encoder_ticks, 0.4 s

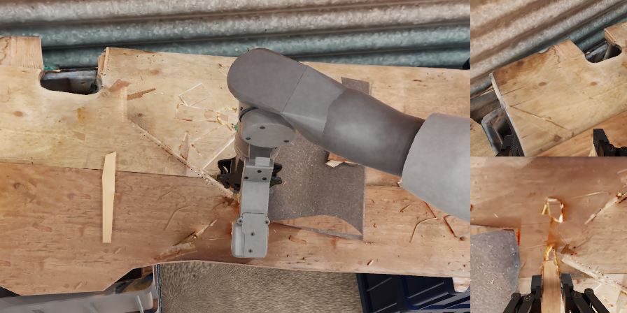R joints 103 24 -121 -84 0 -31 62, 435 -104 50, -1 -1 -100, 5 100 -1, 18. L joints 2 53 -30 -104 -24 58 -55, 467 411 197, 74 -36 -57, -43 -90 1, 72. Camera 150 -2 845, 38 -10 -92, -4 -99 10
3222,2324,672,1097,2052,1699,2748,18,2070,2653,1701,865,1778,2703,1419,72

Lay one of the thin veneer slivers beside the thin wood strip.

3230,2234,671,1094,2095,1747,2742,14,2070,2653,1701,865,1778,2703,1419,72
